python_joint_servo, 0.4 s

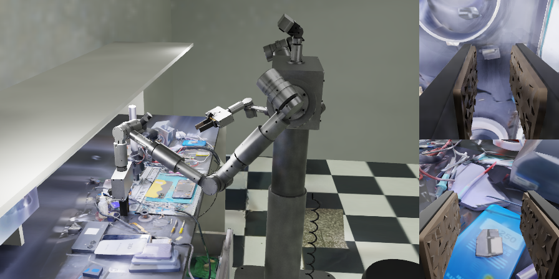R joints 72 -110 -49 -100 88 70 -86, 392 -444 88, 77 53 -35, 57 -82 1, 36. L joints 43 105 -95 -72 -10 110 -29, 544 334 26, 1 -1 -100, 10 -99 1, 18. Camera 36 1767 843, 13 -93 -34, -99 -14 0
right.servo_j([1.257, -1.912, -0.863, -1.748, 1.529, 1.214, -1.496])
right.gripper.move(0.036)
left.servo_j([0.757, 1.832, -1.653, -1.254, -0.176, 1.917, -0.511])
left.gripper.move(0.018)

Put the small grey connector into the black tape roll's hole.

left.servo_j([0.767, 1.836, -1.645, -1.234, -0.172, 1.892, -0.499])
left.gripper.move(0.019)
